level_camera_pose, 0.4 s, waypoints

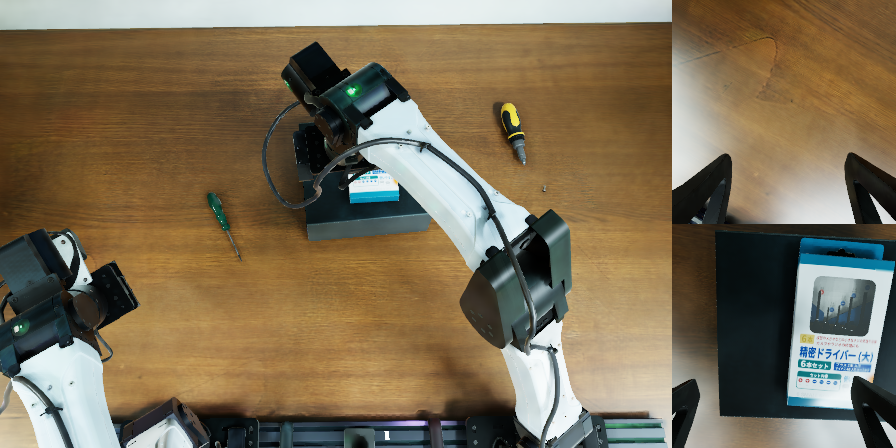R 6 745 370, -5 97 22, 99 1 14, 93. L -334 761 167, -21 92 34, 85 0 53, 69. Camera 903, 0 94 34, 100 0 0
R501686342495597522599501514093 L416690292479592534585500553069

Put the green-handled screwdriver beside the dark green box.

R466698338484589544593499536068 L417690292479592534585500553069
